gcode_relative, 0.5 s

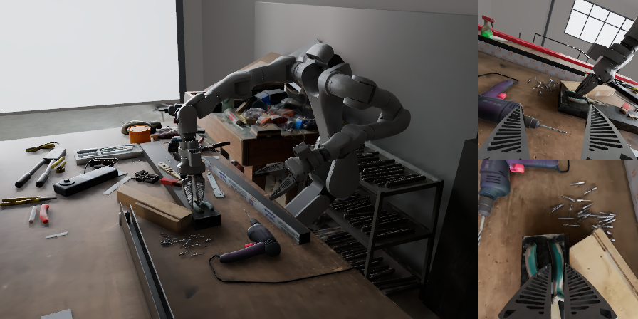R 581 143 68, 1 29 -96, 100 -2 0, 20. L 353 252 152, 93 -3 -37, 10 -94 32, 119. Camera 977 1679 822, -33 -88 -34, -94 35 0

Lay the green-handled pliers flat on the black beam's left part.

T1 G91 G1 X0.7 Y-0.9 Z-4.2 A-0.3 B0.2 C0.1 S32.6
T2 G91 G1 X0.0 Y0.0 Z0.0 A0.0 B0.0 C0.0 S118.3
